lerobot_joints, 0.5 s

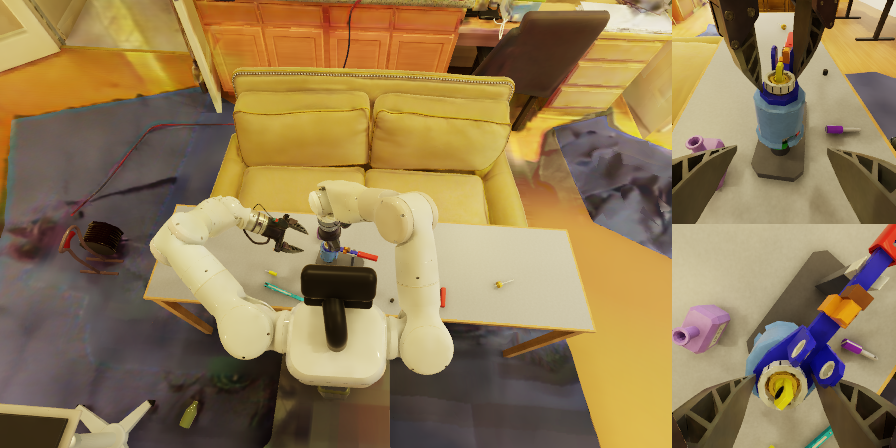R joints 40 -100 -54 -87 -102 -18 -48, 383 54 365, -1 1 -100, -90 -43 0, 42. L joints 159 43 -108 -78 -84 -40 -60, 389 149 357, -9 -84 -53, -99 11 0, 70. Camera -164 -8 1500, 49 3 -87, 6 -100 0
{"right_j1.pos": 39.5, "right_j2.pos": -99.6, "right_j3.pos": -54.1, "right_j4.pos": -86.8, "right_j5.pos": -102.2, "right_j6.pos": -18.1, "right_j7.pos": -48.0, "right_grip.pos": 49, "left_j1.pos": 159.1, "left_j2.pos": 42.9, "left_j3.pos": -108.0, "left_j4.pos": -78.0, "left_j5.pos": -84.5, "left_j6.pos": -40.1, "left_j7.pos": -60.0, "left_grip.pos": 82}

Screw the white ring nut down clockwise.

{"right_j1.pos": 39.7, "right_j2.pos": -99.6, "right_j3.pos": -54.3, "right_j4.pos": -86.9, "right_j5.pos": -103.5, "right_j6.pos": -16.5, "right_j7.pos": -48.4, "right_grip.pos": 0, "left_j1.pos": 159.1, "left_j2.pos": 42.9, "left_j3.pos": -108.0, "left_j4.pos": -78.0, "left_j5.pos": -84.5, "left_j6.pos": -40.1, "left_j7.pos": -60.0, "left_grip.pos": 82}
